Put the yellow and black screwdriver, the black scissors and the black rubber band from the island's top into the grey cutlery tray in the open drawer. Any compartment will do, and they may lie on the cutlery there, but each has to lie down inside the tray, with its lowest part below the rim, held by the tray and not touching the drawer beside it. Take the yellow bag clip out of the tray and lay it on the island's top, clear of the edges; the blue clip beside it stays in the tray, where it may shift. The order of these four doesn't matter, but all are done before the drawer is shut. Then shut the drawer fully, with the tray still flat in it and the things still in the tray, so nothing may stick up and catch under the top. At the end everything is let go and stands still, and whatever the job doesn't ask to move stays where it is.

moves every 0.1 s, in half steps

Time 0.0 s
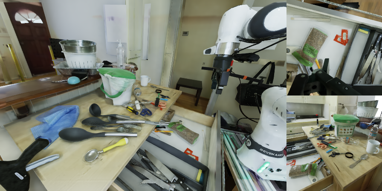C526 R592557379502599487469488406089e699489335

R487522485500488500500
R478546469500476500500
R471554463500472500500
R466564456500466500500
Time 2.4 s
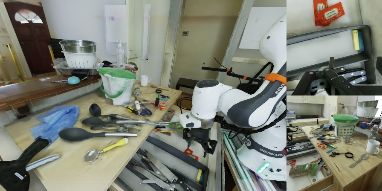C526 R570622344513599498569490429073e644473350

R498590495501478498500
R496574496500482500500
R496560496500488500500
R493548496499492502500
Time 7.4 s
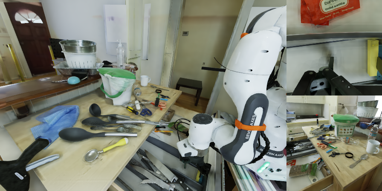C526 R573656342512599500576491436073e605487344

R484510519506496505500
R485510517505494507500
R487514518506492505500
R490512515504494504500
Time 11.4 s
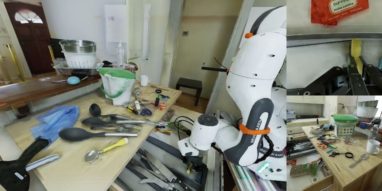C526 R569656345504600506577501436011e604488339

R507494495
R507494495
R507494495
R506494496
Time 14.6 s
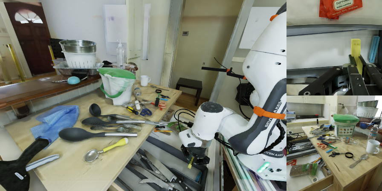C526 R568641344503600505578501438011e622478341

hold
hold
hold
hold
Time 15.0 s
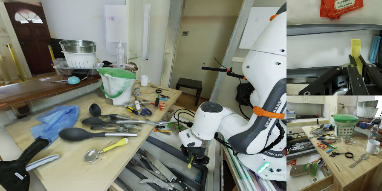C526 R567641344503600505578501438011e622478341

hold
hold
hold
R495486515
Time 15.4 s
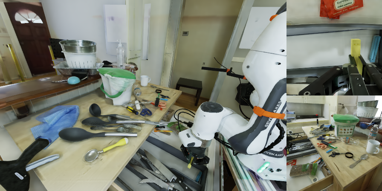C526 R567641344502600505578501438011e622478342

R490470533
R479440564
R475414586
R471394602
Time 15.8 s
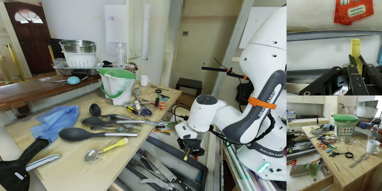C526 R563634353502600507579502438011e627476347

R471382606
R472378605496500498490
R473380603
R473384603498494499490
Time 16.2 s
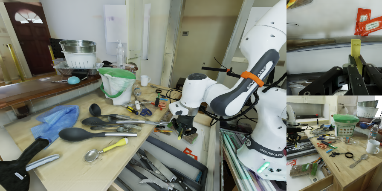C526 R558619368502600507577503436011e641474357

R473388603498494499490
R472400600499492497490
R474412597497492496490
R474432588498492495490
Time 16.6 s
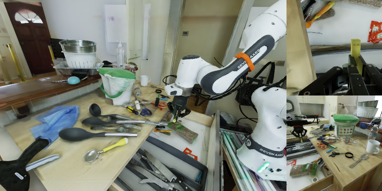C526 R552602387500600507577505437011e650474362

R476448580498494495490
R473462576498494495490
R471472575496494496490
R470480574496494494490
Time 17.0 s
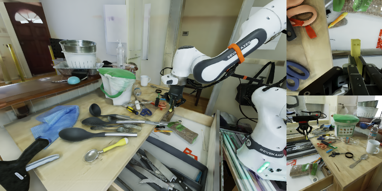C526 R548594400499600508578506437011e650474362

R467488580496494494490
R463494582496494494490
R463500582497494492490
R462506584499494493490
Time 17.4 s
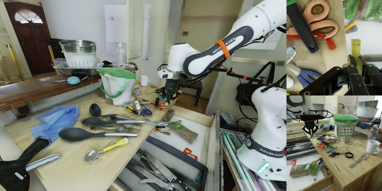C526 R545592411499600507578505437011e644474362

R459510587499494493490
R458512584499494493490
R456514588499494493490
R453514589499494493490
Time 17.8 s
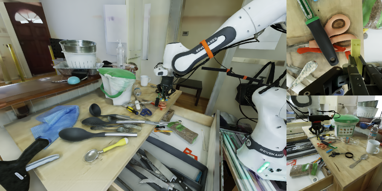C526 R541592426499600507578505438011e630476359

R454514587501494494490
R452514588500494496490
R450514587498494495490
R450514582498494495490
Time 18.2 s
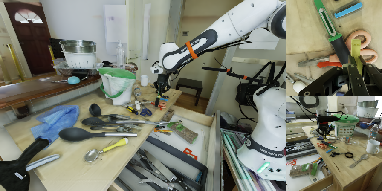C526 R537592440500600508578505437011e618481359

R447516583498494495490
R445518582497492496490
R445518580497492496490
R442518581496492498490
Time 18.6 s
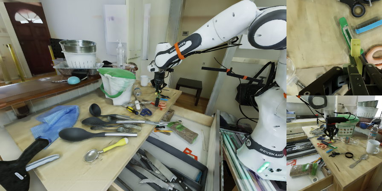C526 R533593454501600509578505437011e607487363

R439518581496492498490
R438518579496492498490
R442538567496492498490
R445554551496492500490
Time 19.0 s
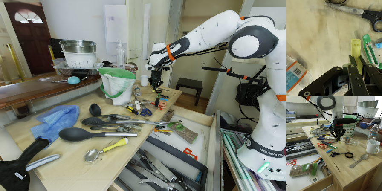C526 R529594467502599510578505437011e599495369

R452564534496492500490
R456560521496492500490
R461552507496492500490
R463544497495492502490
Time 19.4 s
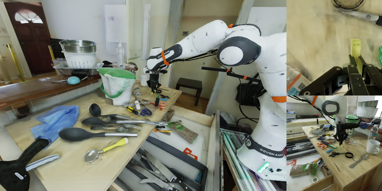C526 R527601471503599510578504437011e595501373

R466536492496492503490
R467532490496492504490
R470530489496492504490
R469530491497492505490
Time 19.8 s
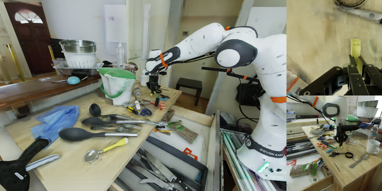C526 R527605471504600509578503437011e593503374

R469532491497492505490
R468532493497492505490
R469526491497492505490
R470522494499492506490
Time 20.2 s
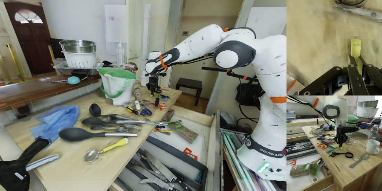C526 R527607471504600508578502438011e593504375

R470516494499492506490
R470514494499492506490
R470514492497494505520
R470514492497494505520
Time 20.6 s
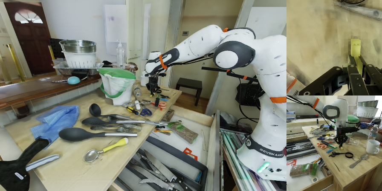C526 R526608471503600508579503438016e592504375

R474512494498494504520
R483510498501496503510
R491506500
hold
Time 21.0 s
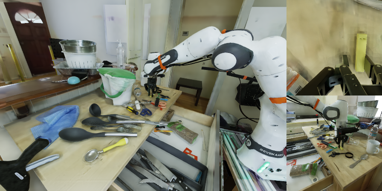C526 R523609470501600508580504440032e591506375

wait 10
R501480498
R501458498
R510426507
R517396515498502499500
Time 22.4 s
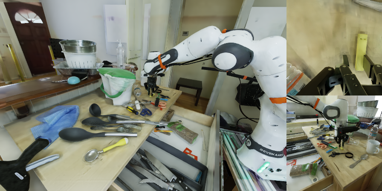C526 R522606472500600509580506440031e592505375

R538406530495506497519
R560428546490508497519
R567456554488510496516
R574480562488510496522
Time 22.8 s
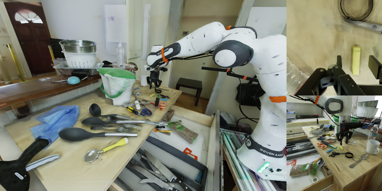C526 R529598479500600507577505436052e595503378

R567490558488508496515
R551494550489506499513
R534496539489504499500
R524496532491504500511
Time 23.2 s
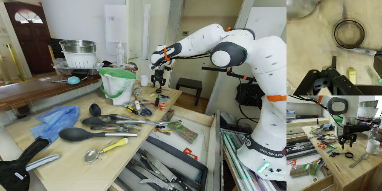C526 R538598488501600505574503433067e597505383

R519494525491502500511
R514492521492502498509
R513490515492500498500
R511490514494500499500
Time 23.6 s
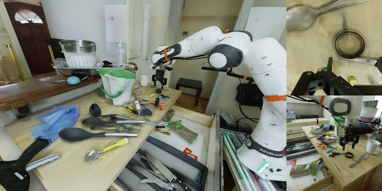C526 R541599492501600504573502431077e597507386

R510490512493500501500
R510490512493500501500
R513488511491502500500
R509488509491500500500
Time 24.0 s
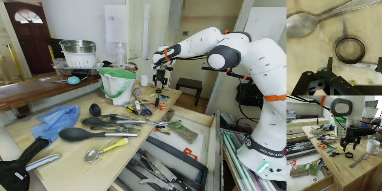C526 R543600494501600503572502430077e597508388

R504486504493500501500
R500486500494498499500
R499486497494498499500
R498486495494498499500
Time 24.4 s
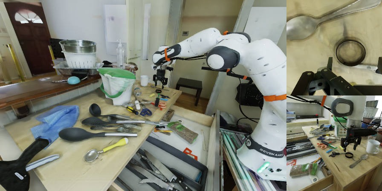C526 R543600494501600502572501430077e598508389

R500486496
R501488498
R502492501
R504496502
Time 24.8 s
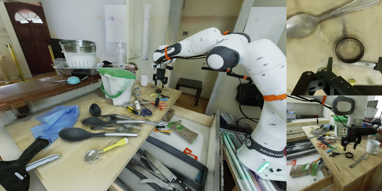C526 R543598494500600500572500431077e598508390

hold
hold
hold
hold
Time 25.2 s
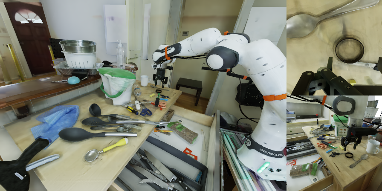C526 R543598494500600499572499431077e598509390

hold
hold
hold
R499528502
R496558503
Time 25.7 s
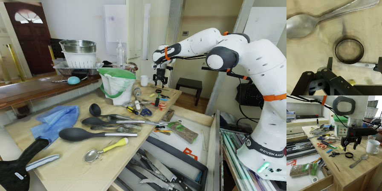C526 R543599494501600499572499431077e598509390

R496560503
R497558505
R496548507
R496536507504502506500
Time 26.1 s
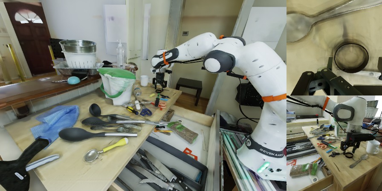C526 R543607494503600499573497431077e596512391

R496530504504502506500
R496520504502502505500
R495512502501502507500
R495508502501502507460
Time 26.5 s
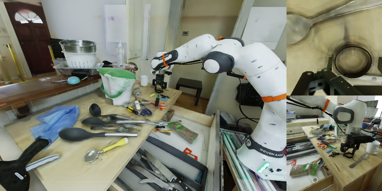C526 R543610494504600499573497431075e596514392

R494504504503502508460
R494504504503502508460
R495504502501502507460
R496504500502502505460
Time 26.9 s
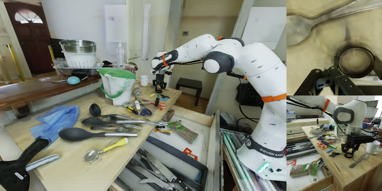C526 R543610495503600499572498431060e596513392

R496504498502502505460
R496504498501500503460
R497506496
R497506496
R497506496
R497504496
R497482496
R497460496
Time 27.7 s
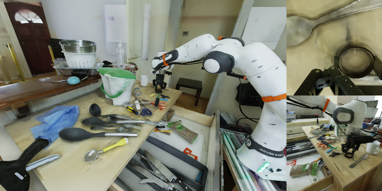C526 R543610495501600500572499430060e596513392

R497422496
R500388496
R504402493
R512430490
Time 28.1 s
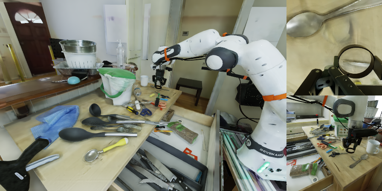C526 R540599495498600501572503431060e598510391

R516462490496502494490
R520484492497502492490
R519492494497502492490
R519492494497502492490
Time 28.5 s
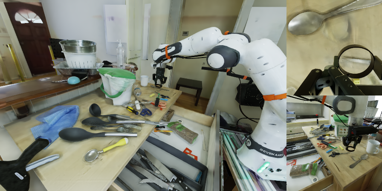C526 R541597495498600501573502431060e599508391

R514492494497502492490
R509490496
R503490499
R497492501
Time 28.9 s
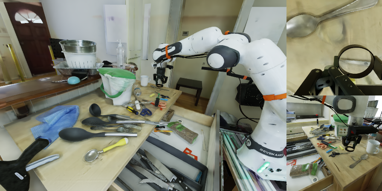C526 R543596494501600499572499431060e599508391

R497496501
hold
hold
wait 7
R504502470
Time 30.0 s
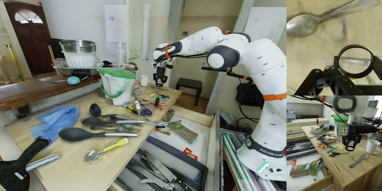C526 R543595494501600499572499431060e599508390

R509500442503498499490
R511500429
R511494411
R516490401501498503490
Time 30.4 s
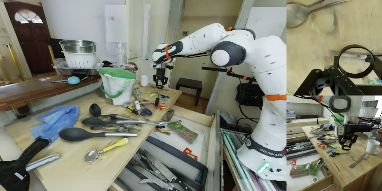C526 R543596486504600500573497431060e599503384

R521490394
R524490389500498504490
R523492386501496507490
R523492386501496507490
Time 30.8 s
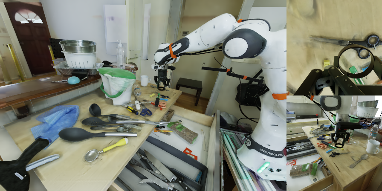C526 R545595475506600500573496432060e602495376

R524494385501496507490
R525494383501498507490
R524494385501498507490
R522492384501496507490
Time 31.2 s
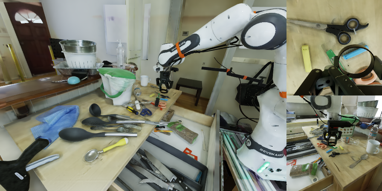C526 R547594458507600501574496433060e611486368

R521492383501496507490
R519492386501496507490
R519492386500496509490
R519492386500496509490
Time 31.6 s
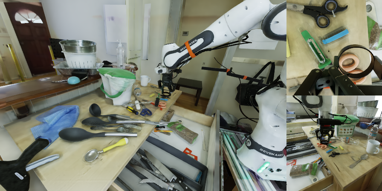C526 R550594444509600502575495434060e620480363

R518492388500496509490
R517492386500496509490
R515492385500496509490
R513492386499496511490
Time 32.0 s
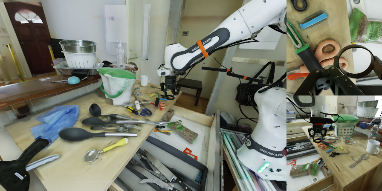C526 R552593430510599502576494435060e631476361

R511492385499494511490
R511494385499494511490
R512494387501494512490
R513500386502494510490
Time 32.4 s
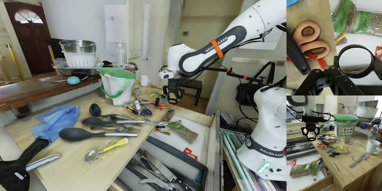C526 R554593415510599503577494436060e641474360

R513504386500494509490
R512508387500494509490
R512514392500496509490
R511520394500496509490
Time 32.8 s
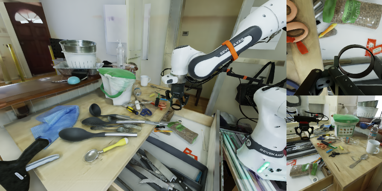C526 R556595400511599503578494437060e648473360

R512524396500494509490
R512530396500494509490
R513534399500494509490
R512536401500496509490
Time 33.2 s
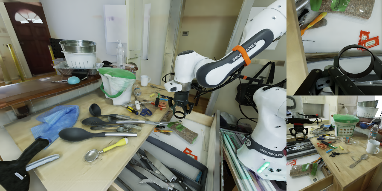C526 R558599388511599504578494438060e650473359

R511538403501496507490
R511538403501494507490
R512538405501494507490
R511540407499494506490
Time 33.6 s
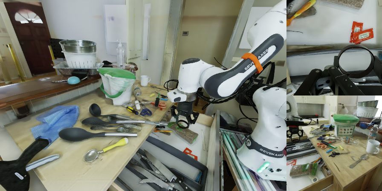C526 R560606373511599505580494440060e650473357

R511542407499496506490
R510544409499496506490
R509550406499496506490
R509554406
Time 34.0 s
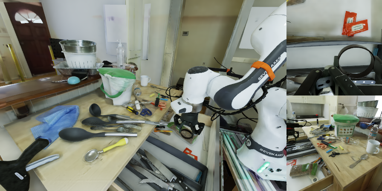C526 R562611363511599506581495442060e648473356

R510556409498498504490
R513566417
R513576426497498501490
R513582433
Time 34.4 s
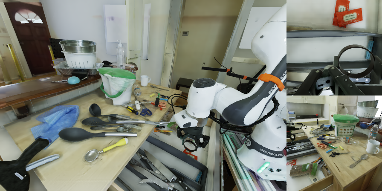C526 R564621350511599507582495443060e641473352

R513590448
R513598462497498501490
R514600471
R512602481
